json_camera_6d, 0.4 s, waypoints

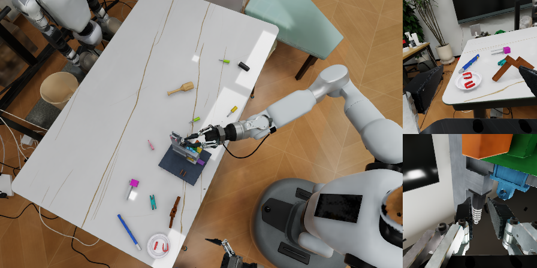R -54 31 950, -93 19 -31, 27 93 -25, 25. L -3 413 879, -94 -31 15, 34 -79 51, 98. Camera 1100, 0 -31 -95
{"right": {"position": [-0.054, 0.031, 0.950], "rotation": [-0.240, 0.313, 0.919, 0.272, 0.930, -0.245], "gripper": 0.025}, "left": {"position": [-0.003, 0.413, 0.879], "rotation": [0.041, -0.526, -0.850, 0.339, -0.793, 0.507], "gripper": 0.098}}

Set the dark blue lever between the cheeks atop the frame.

{"right": {"position": [-0.005, 0.043, 0.959], "rotation": [-0.085, 0.692, 0.717, 0.245, 0.712, -0.659], "gripper": 0.037}, "left": {"position": [-0.127, 0.420, 0.917], "rotation": [-0.114, -0.570, -0.814, 0.560, -0.713, 0.421], "gripper": 0.058}}
